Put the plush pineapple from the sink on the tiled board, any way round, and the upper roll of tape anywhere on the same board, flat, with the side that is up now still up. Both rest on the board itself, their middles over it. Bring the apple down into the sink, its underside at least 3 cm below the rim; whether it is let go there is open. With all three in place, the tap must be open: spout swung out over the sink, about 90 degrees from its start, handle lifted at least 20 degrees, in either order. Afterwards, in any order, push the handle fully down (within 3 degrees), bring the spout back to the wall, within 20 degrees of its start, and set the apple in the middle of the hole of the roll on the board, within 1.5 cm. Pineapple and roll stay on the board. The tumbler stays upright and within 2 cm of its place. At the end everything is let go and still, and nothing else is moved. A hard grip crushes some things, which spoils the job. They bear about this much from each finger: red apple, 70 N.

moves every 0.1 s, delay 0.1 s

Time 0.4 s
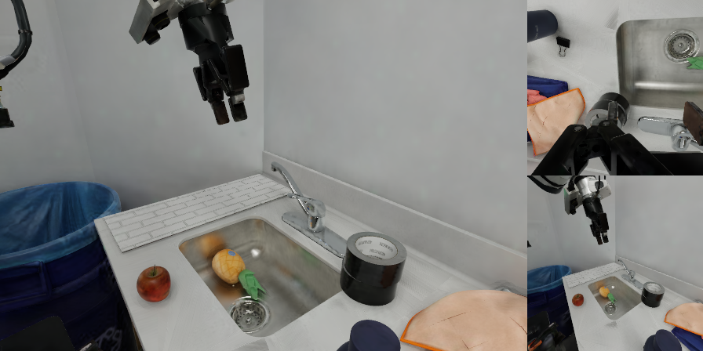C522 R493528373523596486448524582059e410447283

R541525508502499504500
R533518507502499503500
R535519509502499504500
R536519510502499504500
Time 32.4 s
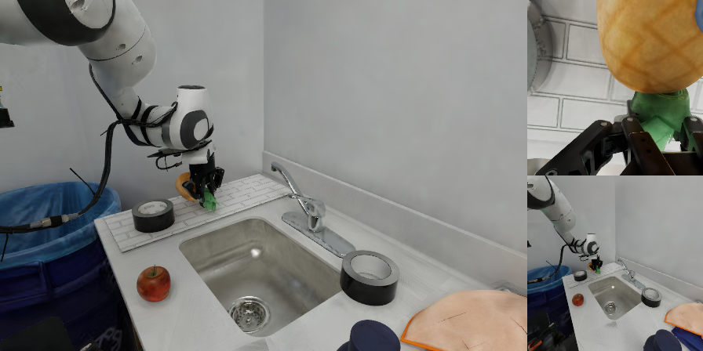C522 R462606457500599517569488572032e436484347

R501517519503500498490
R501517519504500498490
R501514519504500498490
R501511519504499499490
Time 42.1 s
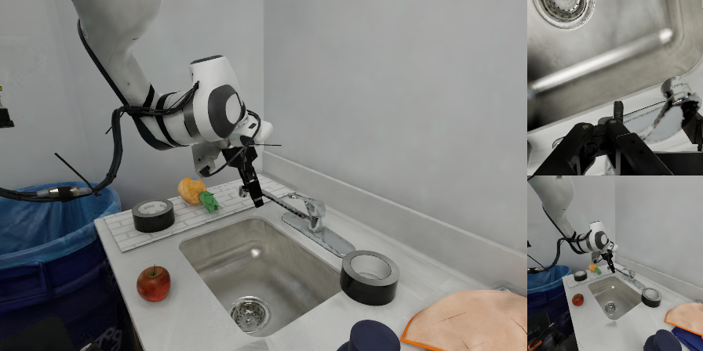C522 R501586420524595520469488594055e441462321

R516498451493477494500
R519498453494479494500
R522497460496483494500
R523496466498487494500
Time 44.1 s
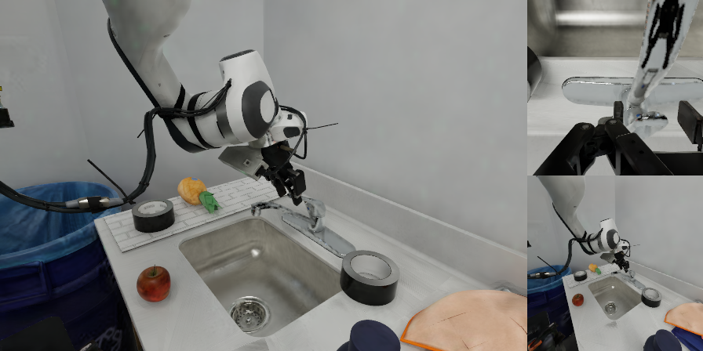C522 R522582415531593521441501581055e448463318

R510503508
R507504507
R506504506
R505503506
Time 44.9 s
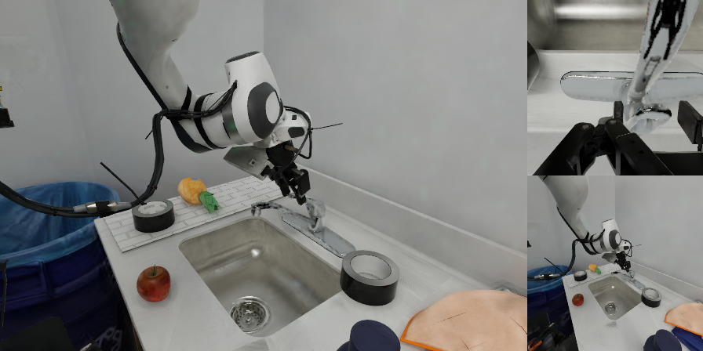C522 R524583417531593521441501581055e450465320

hold
hold
hold
hold
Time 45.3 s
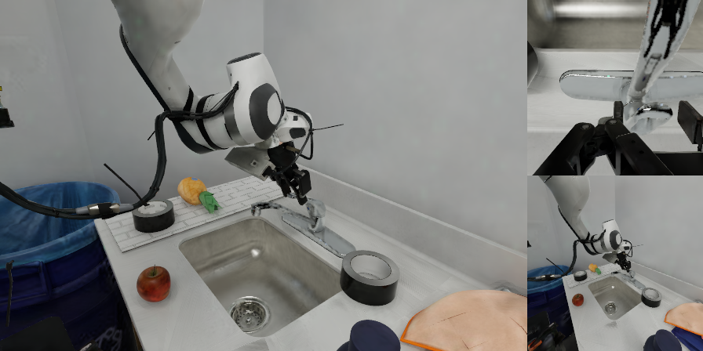C522 R525584417531593521441501581055e450465320

R499499500501500500460
R499499500501500500460
R499499500501500500460
R499499500501500500460
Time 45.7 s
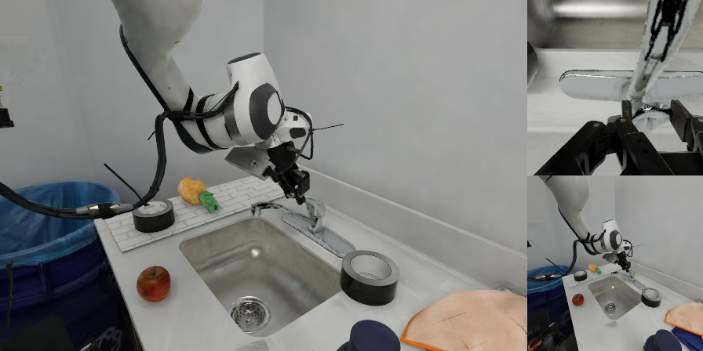C522 R525584417531593521441501581038e450465320

R499499500501500500466
R499499500501500500466
R499499500501500500466
hold
R501496501498500504490
R503493502495500508490
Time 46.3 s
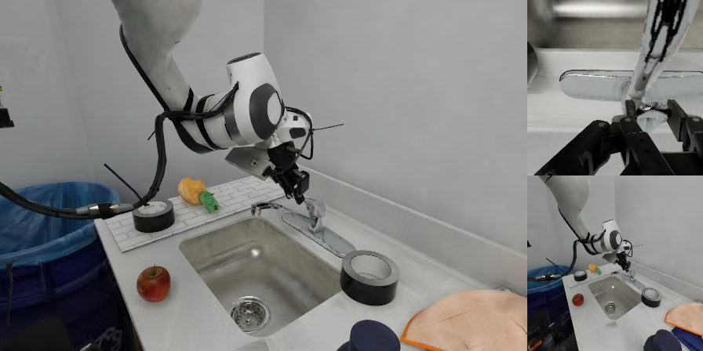C522 R525583417531593521441501581035e450465320

R506490504492501513490
R507488506489501515490
R508487508487502517490
R509487508486502517490
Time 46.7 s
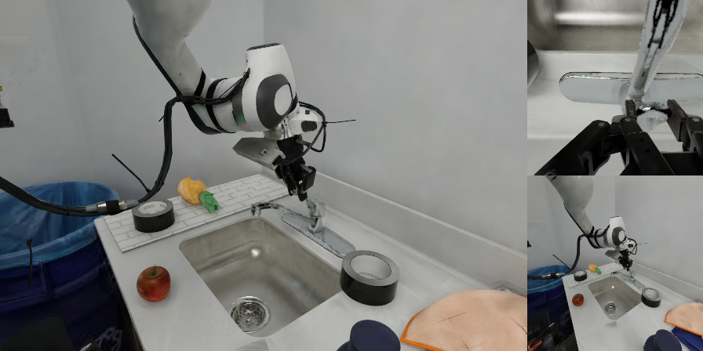C522 R526581418521596516440500580035e453467320

R509487509486502518490
R510488509486501518490
R509489508487501516490
R508491507489501514490
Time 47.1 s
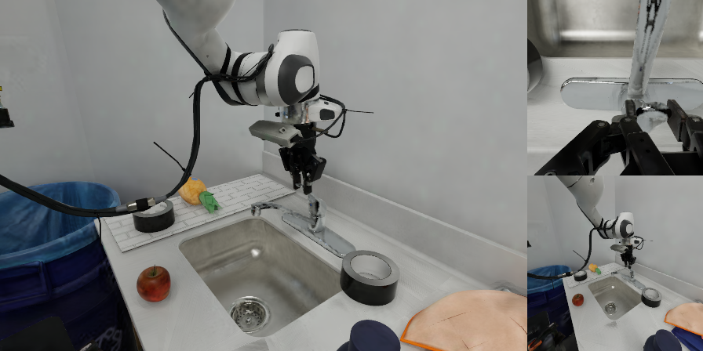C522 R529578420506600505440500580035e459474324

R507492507490501513490
R505493505492501510490
R503495504494501507490
R501496503495501504490
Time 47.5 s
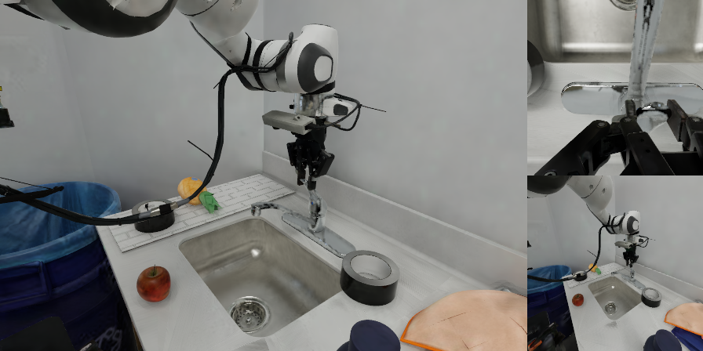C522 R531577422495600498440499580035e464482328

R500497502496501503490
R499497502497501502490
R499498501497501501490
R499498501
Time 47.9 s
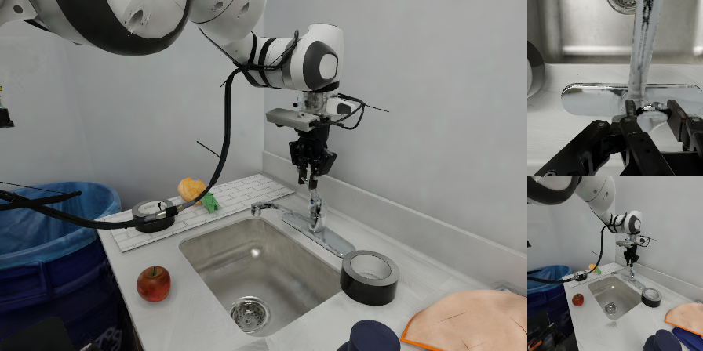C522 R532576422493600496440499580035e465485330

R498498501
R498498500
R498498500
R498499500
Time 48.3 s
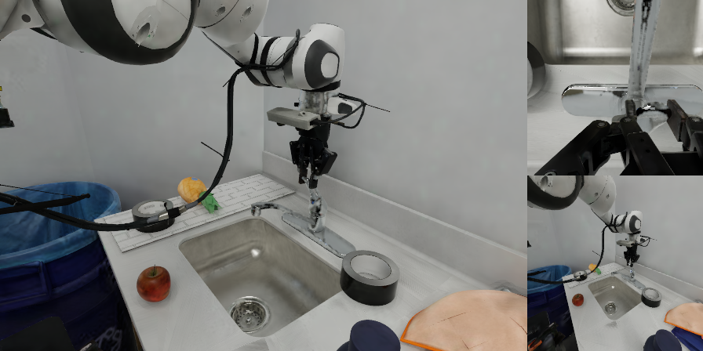C522 R532576422492600494441500581035e466487331

R498499499
R498499499
R498499499
R498499499
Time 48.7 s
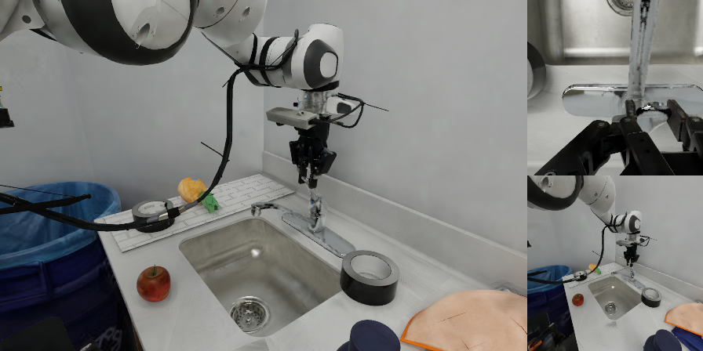C522 R532576422492600494441500581035e466487331

R498498499500500500540
R498498499500500500540
R498498499500500500540
R500499498500500500540
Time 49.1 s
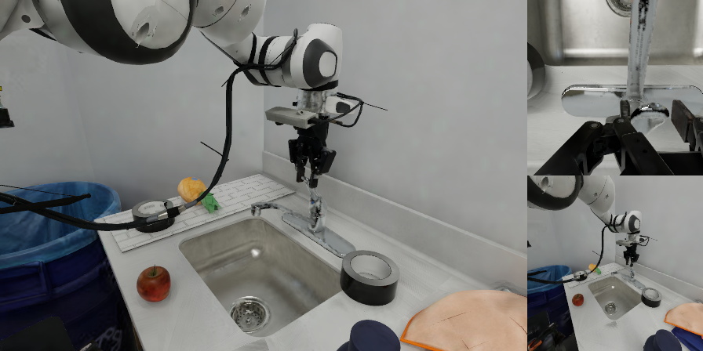C522 R531576423492599494441500581049e465487331

R495491490500501500535
R487483483500501500525
R476478476500501500516
R467475471501501500506
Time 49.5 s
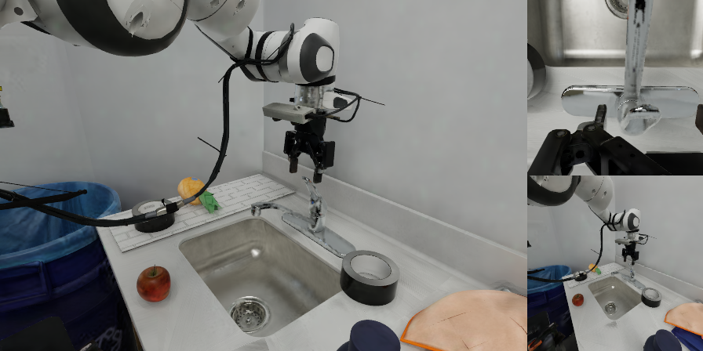C522 R529573422493600493441501580086e464484330

R461476468
R457485466
R455494465
R454502464502501498500
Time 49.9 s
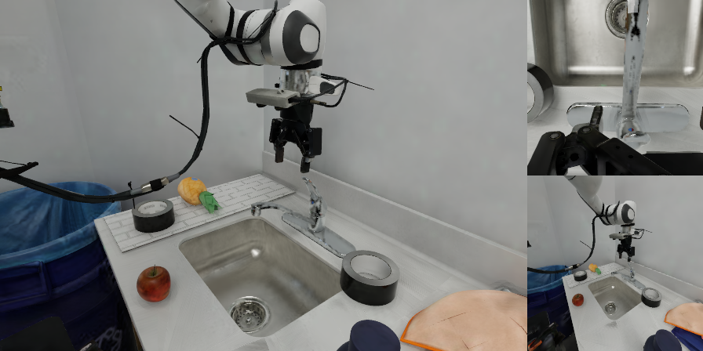C522 R519565416492599493440501580089e457472324

R466505472502501498500
R466506472503501498500
R465505472503501498500
R461505471504502498500
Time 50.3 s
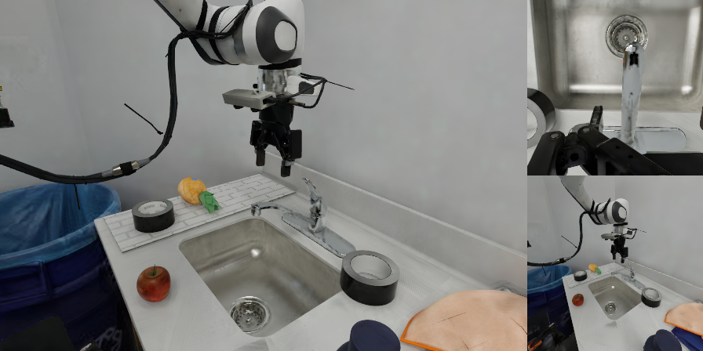C522 R508565409492599492440502580089e449463317

R470503476503502498500
R469503475503501497500
R467503475504501497500
R462505473504501497500
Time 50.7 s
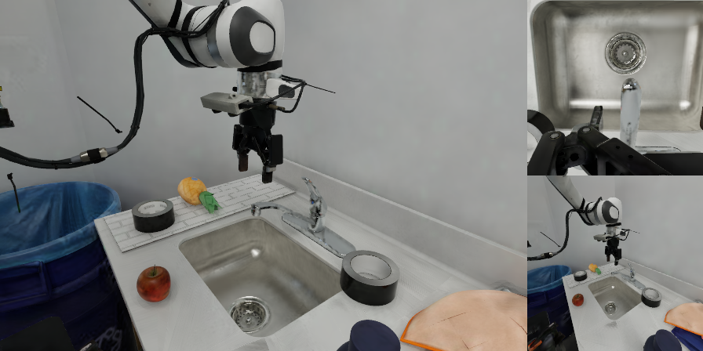C522 R499566402493600493440502580089e442457311

R471504478504501497500
R470504477503501497500
R468505476504501497500
R463506474504501497500
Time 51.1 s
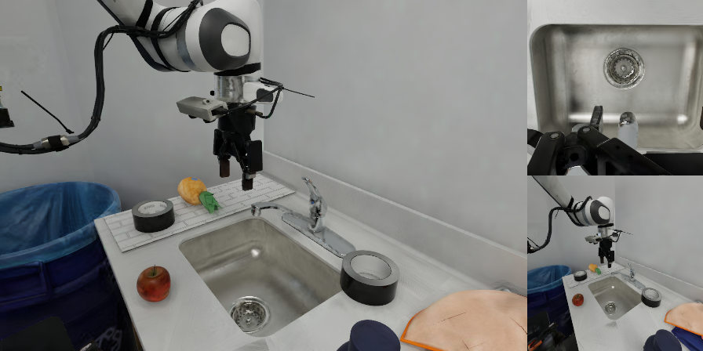C522 R489567396494600494440501580089e435453305

R472505480504501497500
R471506479503501496500
R469507478504501496500
R463509477504501496500
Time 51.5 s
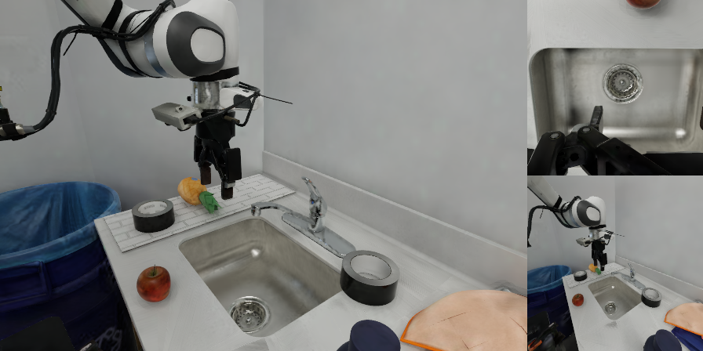C522 R479569390494600495440501580089e428450300

R471507482503501497500
R471507481503501496500
R470508481504501496500
R465512478504501496500
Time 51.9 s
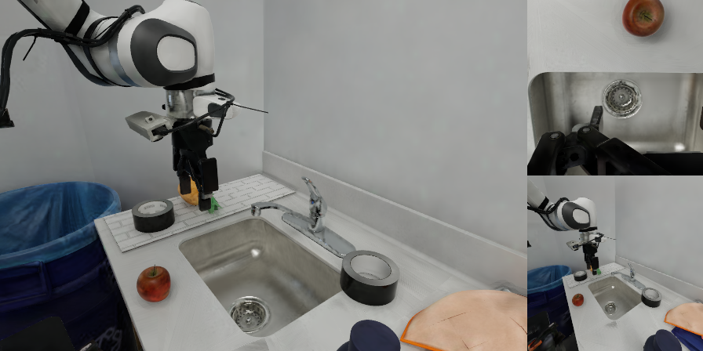C522 R470571384495600495441501580089e421448295

R473509483504501496500
R473512483504500496500
R474515483504500496500
R473518483504501497500
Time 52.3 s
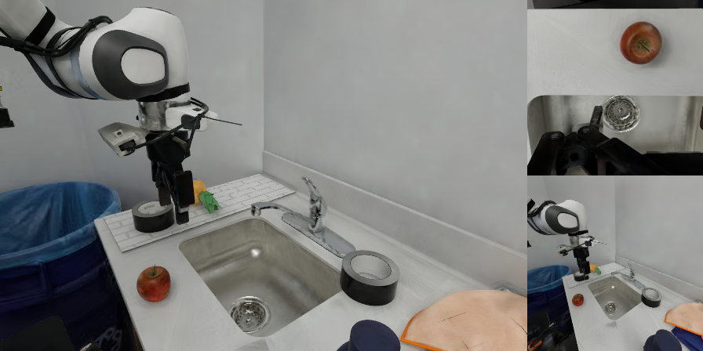C522 R460575378496600496441501581089e415447290

R477516486503501497500
R482515489503501497500
R487513493503500497500
R490513496503500497500
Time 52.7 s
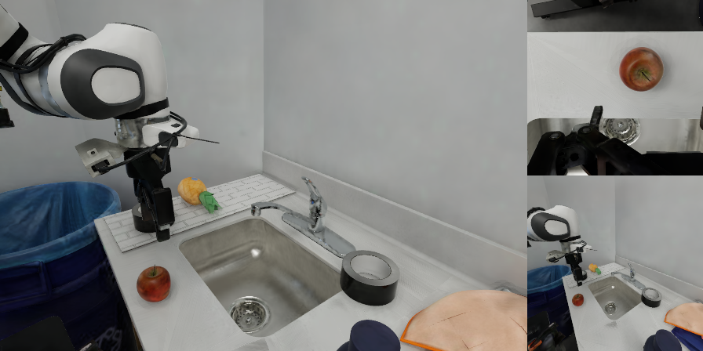C522 R453581373497600496441501581089e411447288

R492512497503500497500
R493510499503500497500
R494508500503501498500
R494507501503501498500
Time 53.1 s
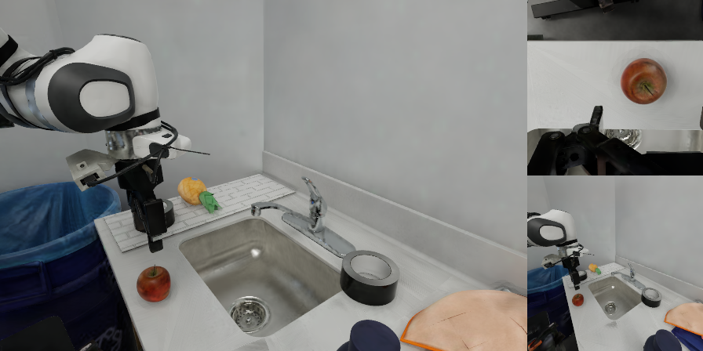C522 R451584370498600496441502581089e411447288

R495507502503500498500
R495508502503500498500
R496506503503500498500
R497505504503500499500
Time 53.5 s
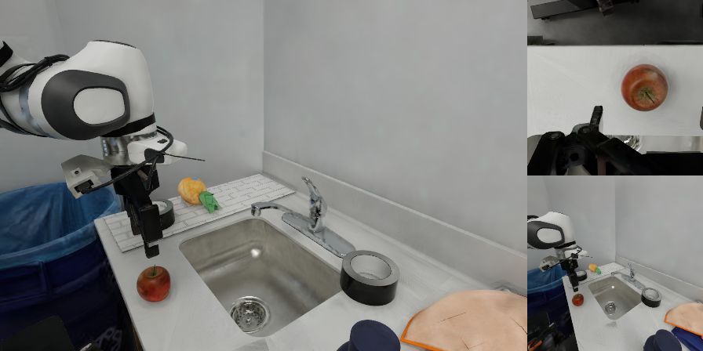C522 R449586369498600497441502581089e410447288

R498503505503500499500
R499502506503500499500
R499501506503500498500
R499501506503500498500
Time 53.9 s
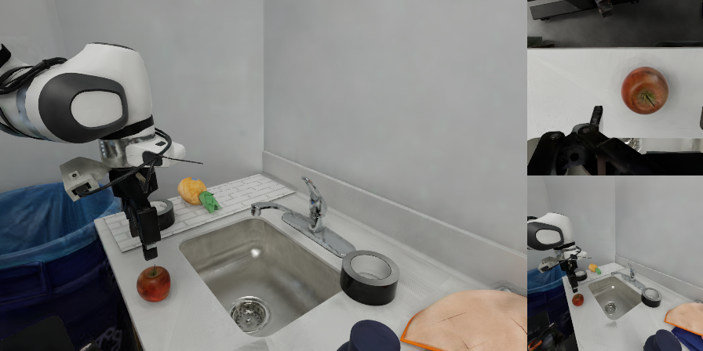C522 R449587369498600497441501581089e410447288

R499502504
R499501502
hold
hold
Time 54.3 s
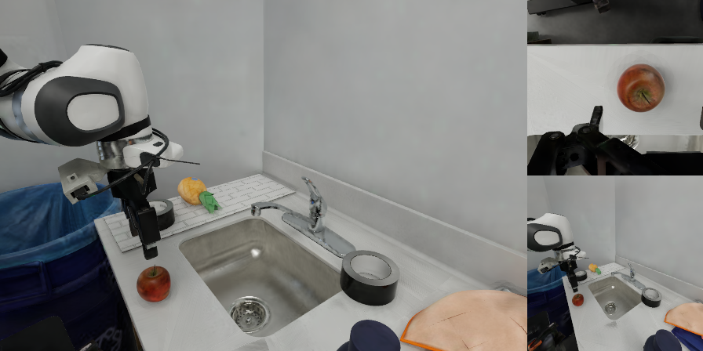C522 R448587370499600499441500581089e410447288

hold
hold
R502513501
R504526503
R504537502
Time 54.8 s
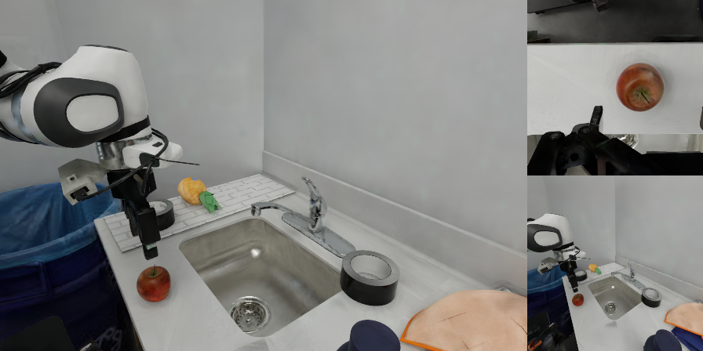C522 R448588371500600500442500581089e411447289

R505542501
R505540501
R505530502
R505524502
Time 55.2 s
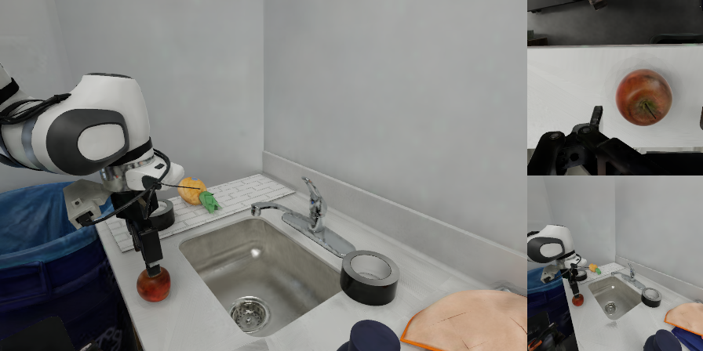C522 R448598371500600500442500581089e418448296

R505519503
R505517504
R505515504
R506514504
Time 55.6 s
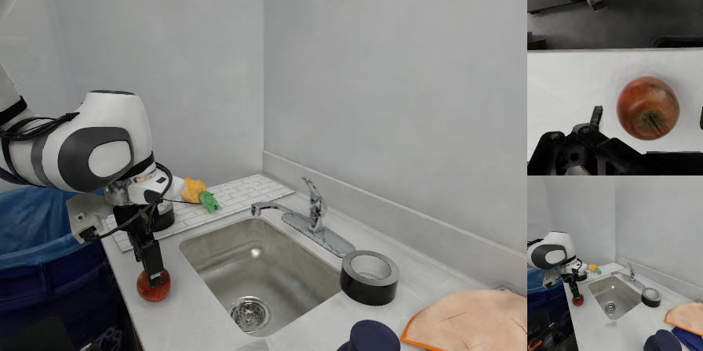C522 R448603370500600500442500581089e423449301

R507514504
R508514503
R508514503
R508511503
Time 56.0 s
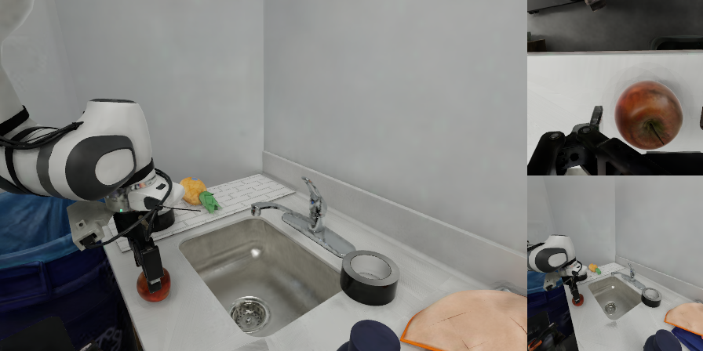C522 R448606370500600500442500581089e426450303

R507508503
R507505504
R508503503
R508503503
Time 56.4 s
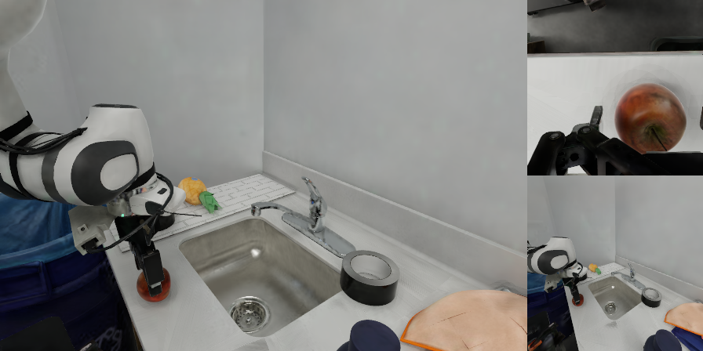C522 R448608371499600500442500582089e428451305

R508503502
R507503502
R504503501
R502502500
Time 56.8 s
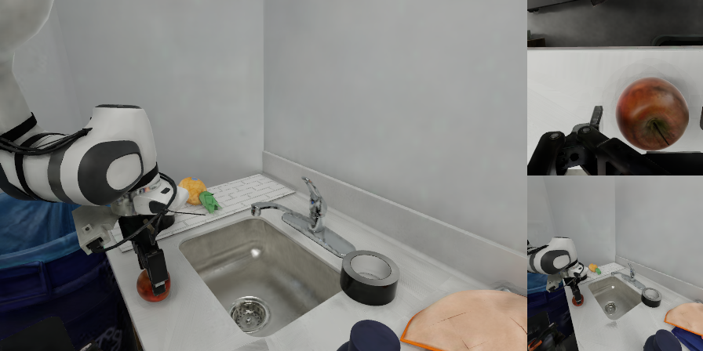C522 R449608371500600500441500581089e429451305

hold
hold
hold
hold
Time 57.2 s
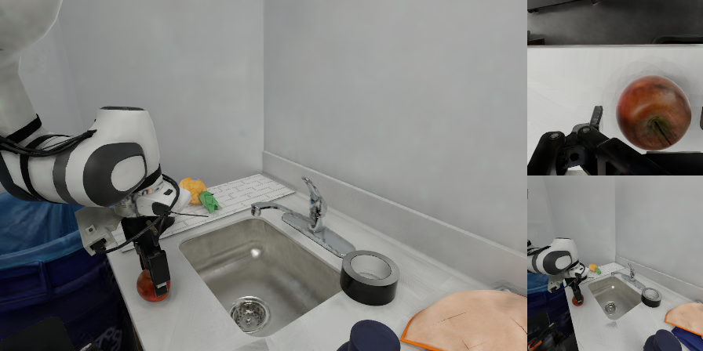C522 R450609371499600500441500581089e430452306

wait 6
R500498500500500500460
R500498500500500500460
R500498500500500500460
R500498500500500500460
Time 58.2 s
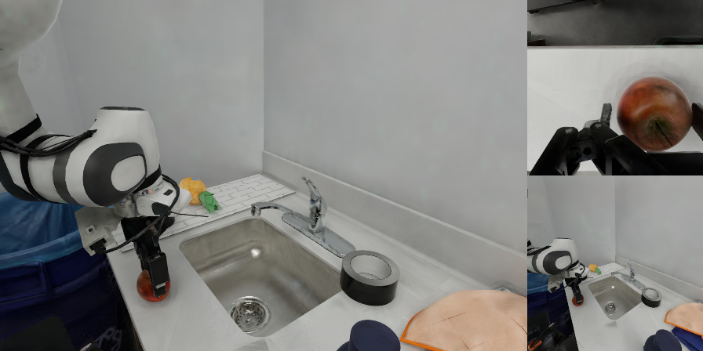C522 R450609371499600499441500581070e430452306

R500498500500500500460
R499499500500500500460
R502485504501499500460
R504472508501498499460
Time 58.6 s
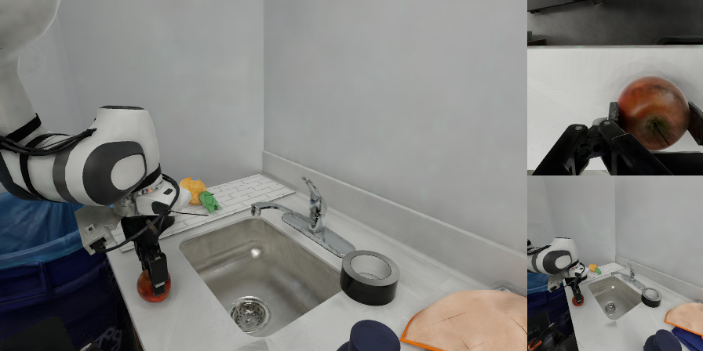C522 R450608371499600499441501581063e429452305

R514462524502495498490
R523457537503493497490
R527468544503493497490
R528482546502494498490
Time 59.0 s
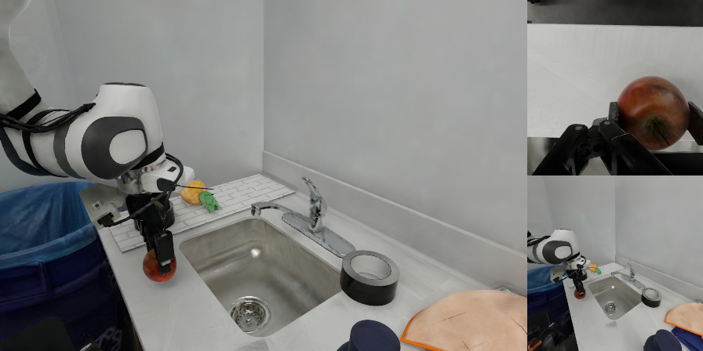C522 R453599378502600501439501579063e425450302

R527496545502494499490
R528506545501494500490
R528513546501496501490
R529516548500496501490
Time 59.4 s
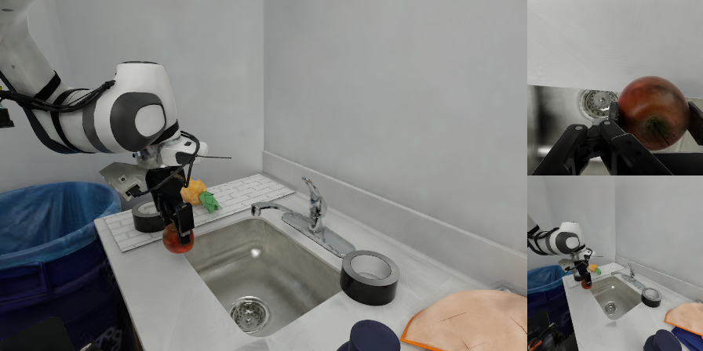C522 R460592390505600504434501575063e428451304

R528525547500497501490
R526534545500497500490
R523540542
R516550534
